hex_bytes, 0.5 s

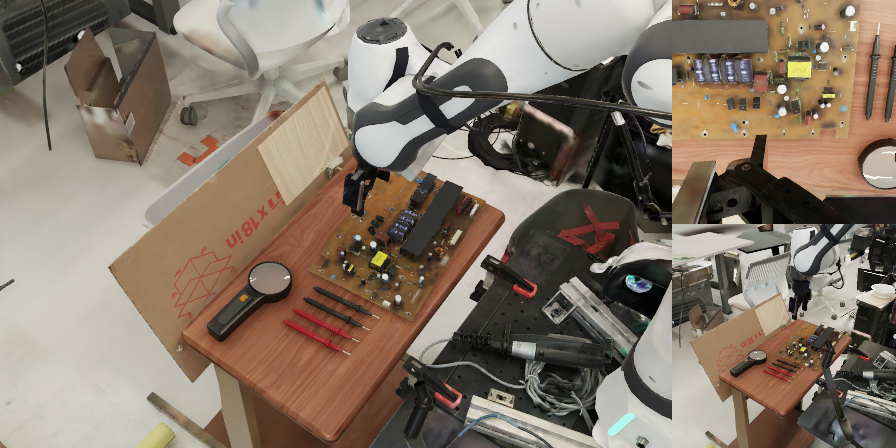R 61 962 832, 0 100 -1, -50 0 -86, 88. Camera 1165, 0 78 63, 100 0 0

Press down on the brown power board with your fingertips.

800800800804808804008
